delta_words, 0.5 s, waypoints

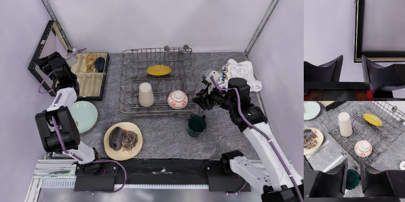R 164 693 417, -69 39 61, 67 1 75, 28. L -534 650 578, -76 4 65, 6 100 1, 46. Camera 950, -3 87 50, 100 4 0

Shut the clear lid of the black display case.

R right 0 open 1 L left 35 down 13 away 33 tipnear 1 cw 1 tipright 2 close 1
